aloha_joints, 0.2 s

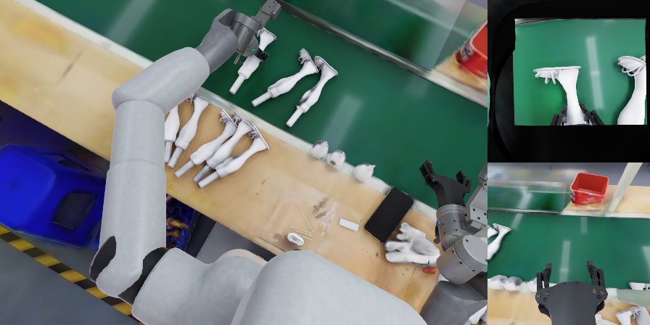R joints -7 20 -1 -125 29 62 -12, 470 -230 204, 81 10 -58, 13 -99 1, 72. L joints -67 35 91 -42 -96 44 8, 604 341 26, 38 -2 -93, -5 -100 0, 30. Camera 117 114 962, 18 10 -98, 49 -87 0
[-1.172, 0.603, 1.581, -0.741, -1.673, 0.775, 0.138, 0.41, -0.124, 0.343, -0.012, -2.180, 0.513, 1.080, -0.203, 1.00]

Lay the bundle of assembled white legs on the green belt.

[-1.158, 0.587, 1.589, -0.712, -1.662, 0.759, 0.117, 0.00, -0.124, 0.343, -0.012, -2.180, 0.513, 1.080, -0.203, 1.00]
